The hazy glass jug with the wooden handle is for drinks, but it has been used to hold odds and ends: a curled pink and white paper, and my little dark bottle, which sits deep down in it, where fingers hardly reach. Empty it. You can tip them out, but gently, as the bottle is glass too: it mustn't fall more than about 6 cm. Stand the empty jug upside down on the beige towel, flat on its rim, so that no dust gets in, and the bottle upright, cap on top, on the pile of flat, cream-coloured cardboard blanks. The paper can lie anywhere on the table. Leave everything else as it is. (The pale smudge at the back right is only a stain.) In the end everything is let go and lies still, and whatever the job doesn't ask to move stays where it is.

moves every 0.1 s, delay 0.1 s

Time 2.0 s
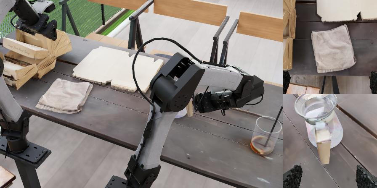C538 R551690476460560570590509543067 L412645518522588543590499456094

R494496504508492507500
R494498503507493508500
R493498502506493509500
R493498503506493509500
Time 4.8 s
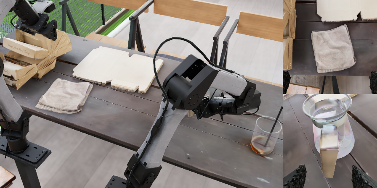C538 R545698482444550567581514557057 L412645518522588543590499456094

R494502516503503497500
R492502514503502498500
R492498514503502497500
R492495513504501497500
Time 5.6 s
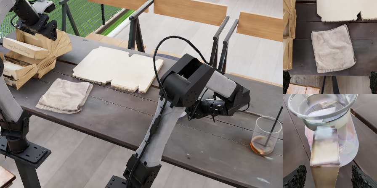C538 R542704487446550567582514556057 L412645518522588543590499456094

R494490508504501497500
R496489506504501497500
R497487505504501497500
R497487504504501497500
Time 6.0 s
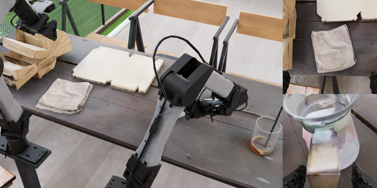C538 R542705488446550568582514555057 L412645518522588543590499456094

R496488504504501497500
R496488504504500497500
R497489504503500498500
R499493504
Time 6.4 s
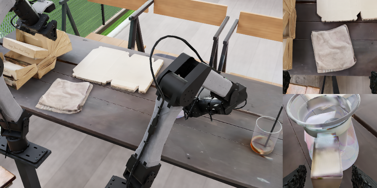C538 R541703489447550569583511555057 L412645518522588543590499456094

R500498501
hold
hold
hold
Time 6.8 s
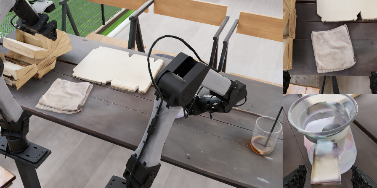C538 R541702489448549570583510555057 L412645518522588543590499456094

R499501499500500500460
R499501499500500500460
R500500500500500500463
R500500500500500500474
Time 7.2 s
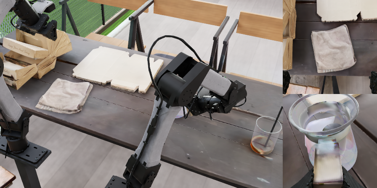C538 R541702489448549570583510555027 L412645518522588543590499456094

R500500500500500500474
R500500500500500500474
R499490502
R497480503501500501490
R496470503500499500490
R495460502499499499490
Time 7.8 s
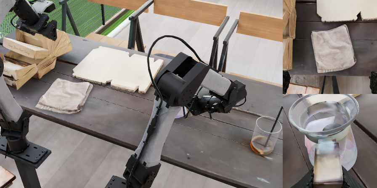C538 R540702489448550569583511555027 L412645518522588543590499456094

R493451501497497495490
R492446499495495492490
R487448495491493490490
R483454491487492488490
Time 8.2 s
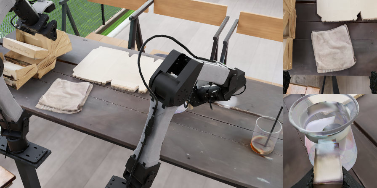C538 R539690489450559563582509557027 L412645518522588543590499456094

R479463488485491487490
R478468486483490485490
R479473485483490484490
R481475485483490482490
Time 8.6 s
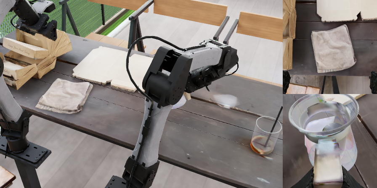C538 R533682488454575547577508563027 L412645518522588543590499456094

R484479484484490481490
R486482484484491480490
R488486484484492479490
R490489485484492478490
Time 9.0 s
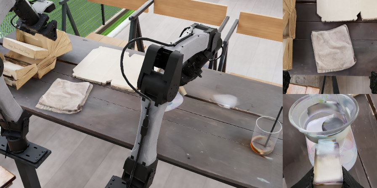C538 R527679485464589528570506571027 L412645518522588543590499456094

R493491486485493477490
R497492486486493477490
R501495487487494476490
R503495488487494474490
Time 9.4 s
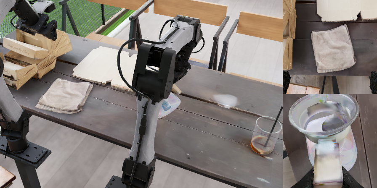C538 R522680483479597511562505578027 L412645518522588543590499456094

R505496489488494473490
R507497490488493472490
R511499491488494471490
R514501490488494471490
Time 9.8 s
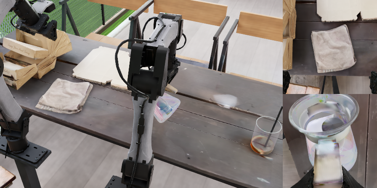C538 R519681482496600501556501583027 L412645518522588543590499456094

R516506490487495470490
R518510490486495469490
R520514492486496468490
R521516495487497467490
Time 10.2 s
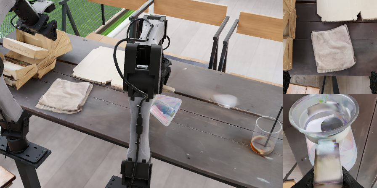C538 R517683480520598491548498588027 L412645518522588543590499456094

R523519498488498467490
R524519500490499467490
R524511502493500473490
R524507502495500477490
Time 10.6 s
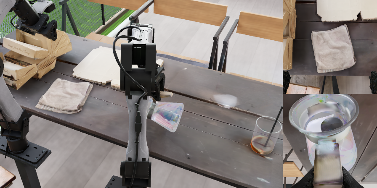C538 R517690479538591483545498589027 L412645518522588543590499456094

R523505502496500480490
R521507500495499481490
R518506500494498483490
R517507500494498485490
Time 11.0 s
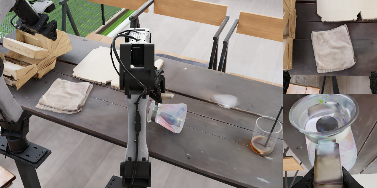C538 R519692480544588483546494589027 L412645518522588543590499456094

R516509500495499487490
R516511500495499488490
R515512500494499488490
R514510500494499490490
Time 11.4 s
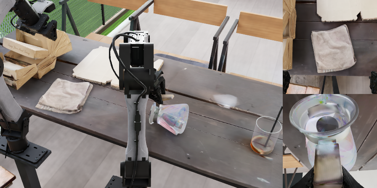C538 R520693480548586482545492589027 L412645518522588543590499456094

R513509500494499491490
R512507499494499491490
R512507499494499491490
R512507499494499491490
R512507499494499491490
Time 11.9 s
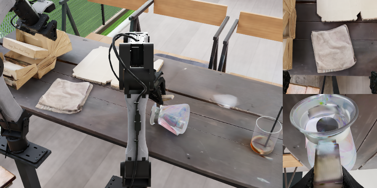C538 R520694480550585482545492589027 L412645518522588543590499456094

R511505499495499492490
R508502498497499495490
R506501499498499496490
R506501499498499496490
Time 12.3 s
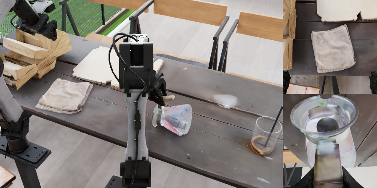C538 R521695480553582480544493589027 L412645518522588543590499456094

R505501499498499497490
R504501499
R502501500
hold
